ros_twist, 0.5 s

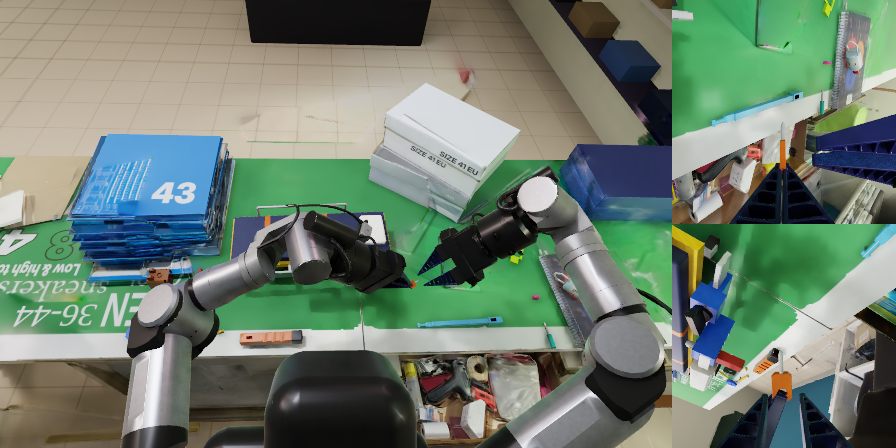R 386 -238 187, -3 59 -80, -84 -45 -30, 24. L 379 -201 175, 10 -77 -63, 6 -63 78, 4. Camera -5 -1 922, 59 -6 -81, -4 -100 4

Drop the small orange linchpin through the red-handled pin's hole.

right_twist: {linear: {x: 0.001, y: -0.007, z: 0.010}, angular: {x: 0.00, y: 0.00, z: -0.01}}
right_gripper: {position: 0.023}
left_twist: {linear: {x: 0.007, y: 0.008, z: 0.008}, angular: {x: 0.02, y: 0.10, z: 0.11}}
left_gripper: {position: 0.000}
